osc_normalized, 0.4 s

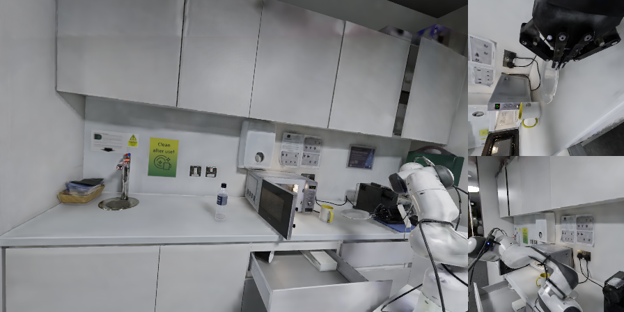R 449 -510 76, 75 46 -48, -39 -29 -88, 4. Camera -122 973 498, 86 -50 -10, -49 -86 12

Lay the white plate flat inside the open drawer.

[0.003, 0.002, -0.007, 0.000, 0.000, 0.000, 1.00]
